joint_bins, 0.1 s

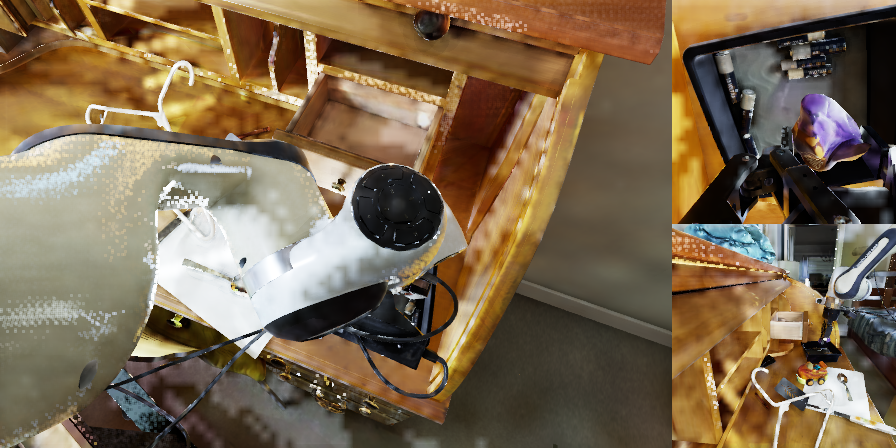R joints -46 29 22 -119 -2 152 -42, 578 -227 92, 17 9 -98, -32 95 3, 49. Camera 373 -328 700, 35 30 -89, 64 -76 -1

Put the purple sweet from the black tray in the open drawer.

127 122 130 123 131 130 129 28
